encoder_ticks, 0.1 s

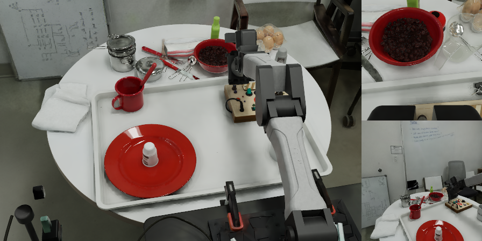R joints -7 170 141 -14 -1 0, 664 -78 66, 72 -8 -69, -11 -99 -1, 0. Camera -277 288 947, 67 -13 -73, -20 -98 0
1970,3984,3648,1884,2042,2046,0

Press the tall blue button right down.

1969,3984,3654,1886,2042,2047,0
